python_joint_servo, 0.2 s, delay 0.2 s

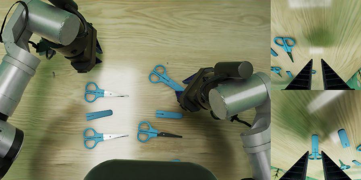R joints -16 -20 13 -102 -34 82 56, 364 -125 35, 20 28 -94, -82 57 0, 32. L joints -49 24 -24 -64 52 84 -25, 438 97 55, 0 -26 -97, 100 0 0, 23. Camera 137 -8 1136, 19 1 -98, 3 -100 0
right.servo_j([-0.282, -0.353, 0.226, -1.789, -0.596, 1.433, 0.984])
right.gripper.move(0.032)
left.servo_j([-0.856, 0.416, -0.425, -1.119, 0.915, 1.472, -0.440])
left.gripper.move(0.023)

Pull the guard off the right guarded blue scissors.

right.servo_j([-0.287, -0.356, 0.256, -1.721, -0.597, 1.365, 0.969])
left.gripper.move(0.022)
